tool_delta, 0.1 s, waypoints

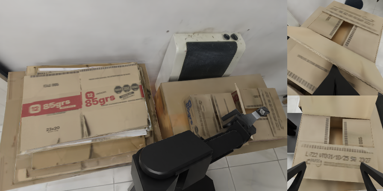R 696 576 219, -63 77 -6, -10 0 100, 98. L 461 592 169, 65 61 44, 56 0 -83, 0. Camera 733, 10 92 39, 99 -11 0

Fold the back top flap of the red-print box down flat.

R497501494500497500501 L521508507500496500500
